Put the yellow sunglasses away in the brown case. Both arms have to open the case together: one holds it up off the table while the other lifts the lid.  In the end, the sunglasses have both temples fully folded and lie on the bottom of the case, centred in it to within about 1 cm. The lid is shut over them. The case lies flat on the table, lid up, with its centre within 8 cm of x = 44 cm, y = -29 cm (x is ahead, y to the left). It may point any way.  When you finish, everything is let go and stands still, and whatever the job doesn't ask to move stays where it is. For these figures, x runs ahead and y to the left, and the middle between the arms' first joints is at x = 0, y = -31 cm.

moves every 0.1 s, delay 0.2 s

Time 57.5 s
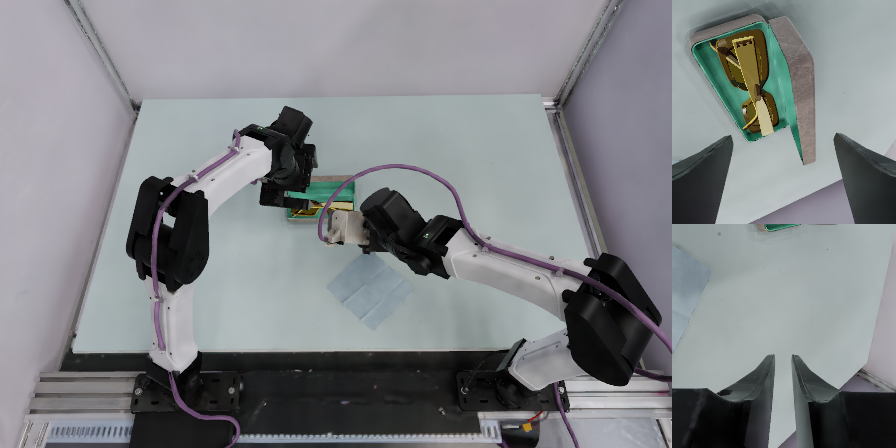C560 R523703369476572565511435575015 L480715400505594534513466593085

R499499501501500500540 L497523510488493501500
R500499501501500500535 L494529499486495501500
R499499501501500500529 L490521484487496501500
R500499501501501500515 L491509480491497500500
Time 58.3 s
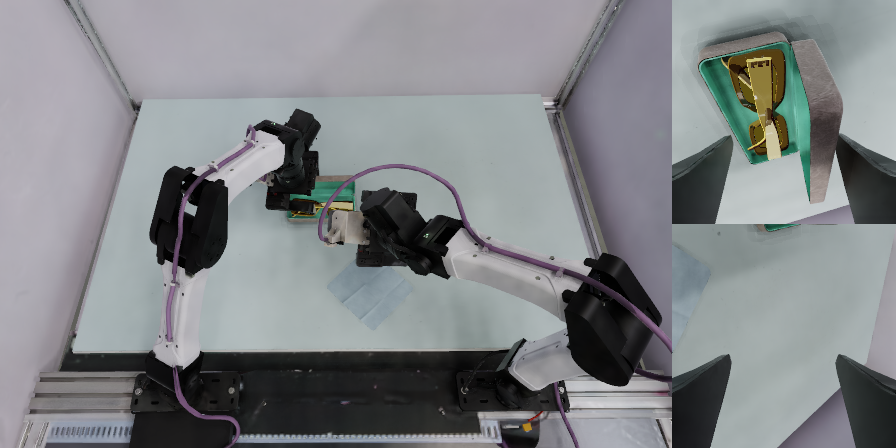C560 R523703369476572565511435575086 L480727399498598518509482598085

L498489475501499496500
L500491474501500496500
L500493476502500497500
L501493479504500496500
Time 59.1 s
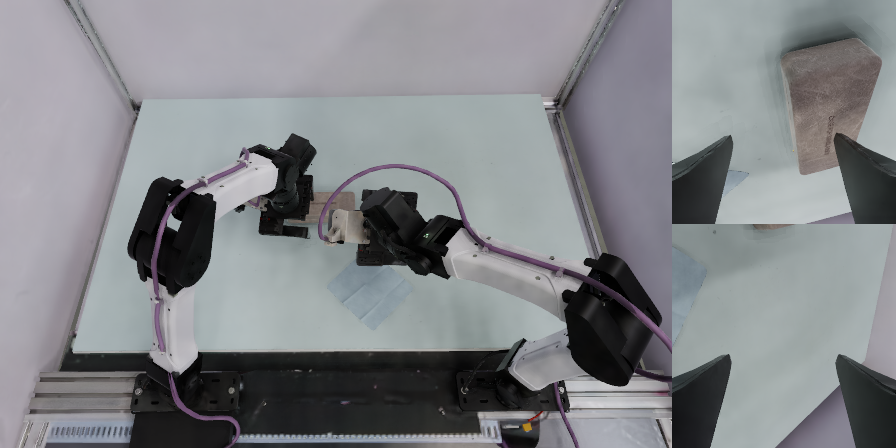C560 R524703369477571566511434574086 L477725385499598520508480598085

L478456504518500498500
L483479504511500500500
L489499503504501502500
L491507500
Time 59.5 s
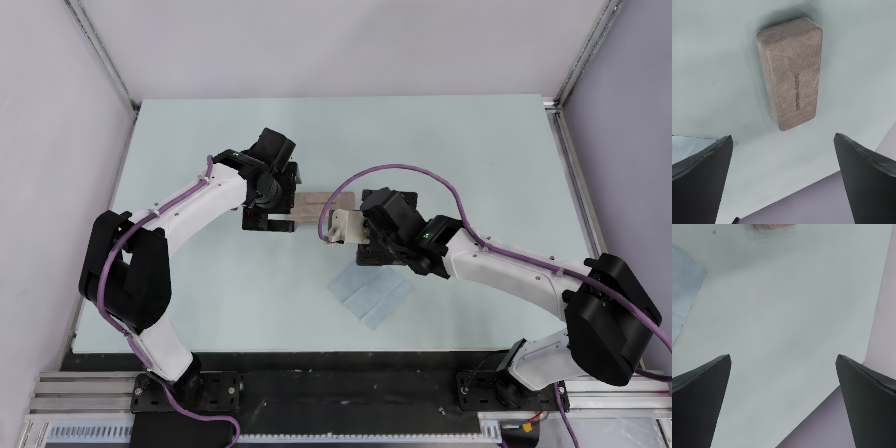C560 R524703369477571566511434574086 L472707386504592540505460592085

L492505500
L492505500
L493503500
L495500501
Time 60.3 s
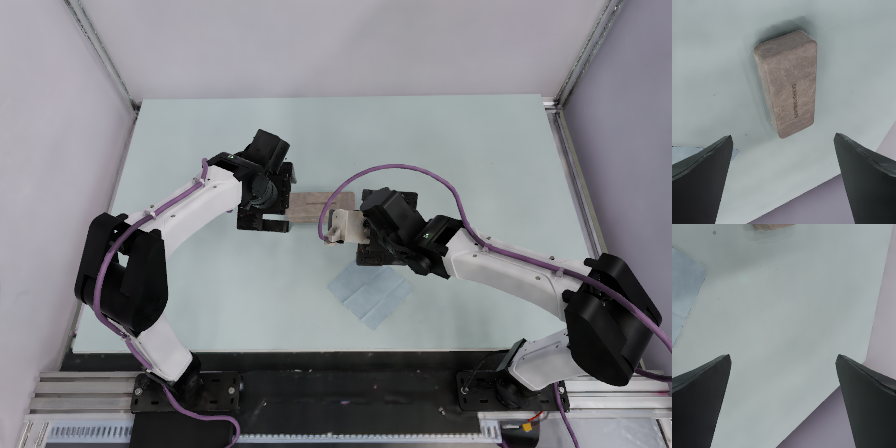C560 R524703369477571566512434574086 L470709386502592540507460591085

L500496500
L501496500
L500498500
hold
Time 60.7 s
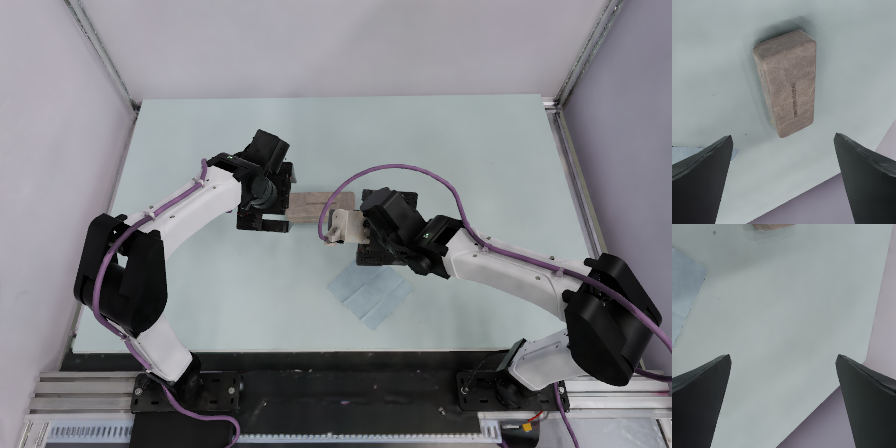C560 R524703369477571566512434574086 L470709386503591540507459591085

hold
hold
hold
hold
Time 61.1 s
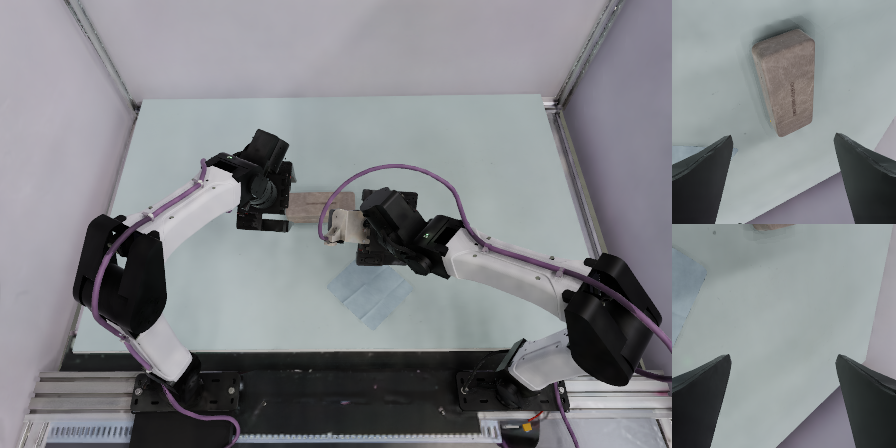C560 R524703369477571566512434574086 L470709386503591541507459591085

hold
hold
hold
hold
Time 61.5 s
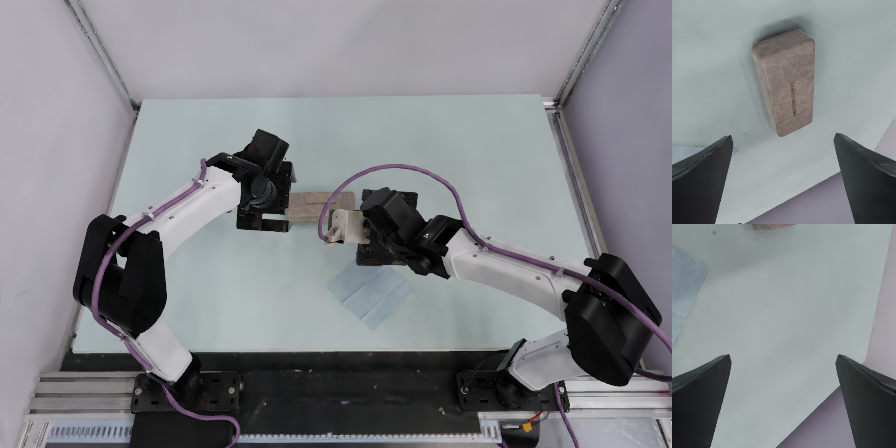C560 R524703369477571566512434574086 L470709386503591541507459591085

hold
hold
hold
hold
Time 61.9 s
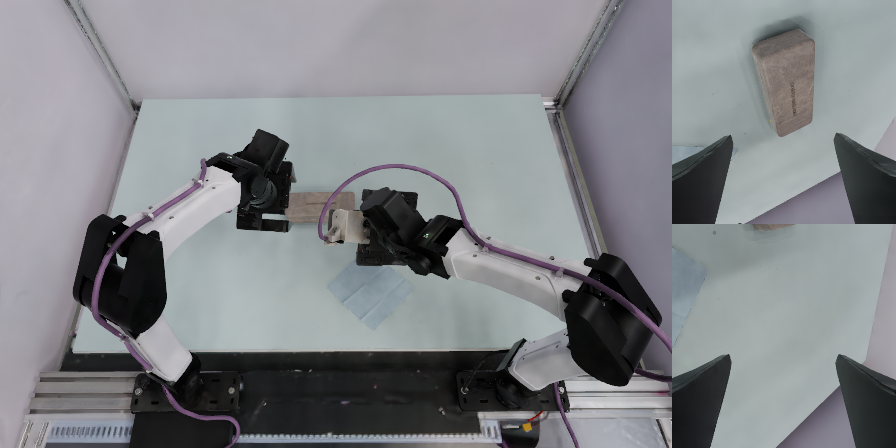C560 R524703369477571566512434574086 L470709386503591541507459591085

done
